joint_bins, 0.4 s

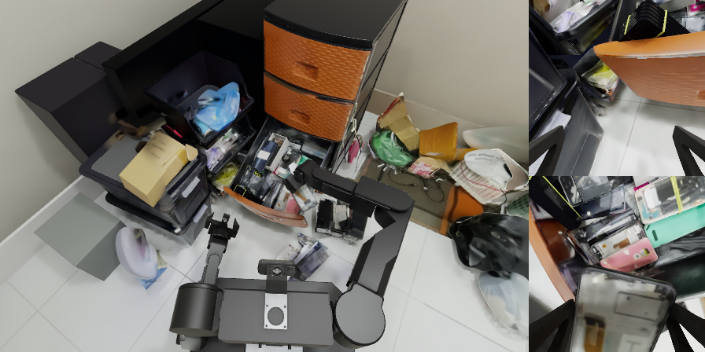R joints -89 28 95 -89 -86 -19 67, 538 -83 473, 29 16 -94, 67 -74 8, 81. L joints -4 -12 -4 104 -6 -3 -31, 446 231 302, 93 0 -36, -12 -94 -31, 99. Camera -103 17 1449, 57 3 -82, 4 -100 -1

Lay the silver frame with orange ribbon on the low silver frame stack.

127 154 132 99 135 180 123 152 128 128 128 128 128 128 128 253
